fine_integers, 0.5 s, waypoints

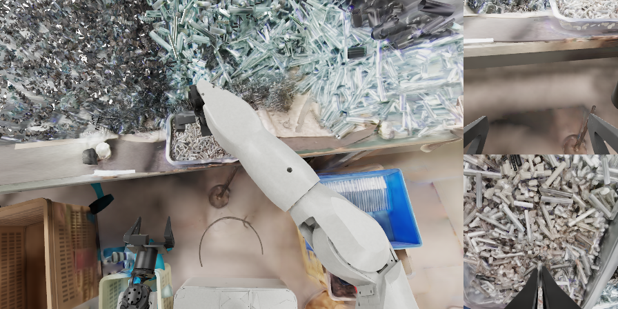R 727 79 58, 0 0 -100, 98 20 0, 4. L 442 254 8, 93 1 -36, 1 -100 -1, 89. Camera 432 4 792, 28 2 -96, 2 -100 -1
72686,7852,5781,-19817,-24344,12,406,44197,25445,780,-25769,-43,-17742,8909

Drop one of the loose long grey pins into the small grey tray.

59976,-4633,5681,-17068,-26314,-3930,0,44193,25445,769,-25776,-43,-17731,8909
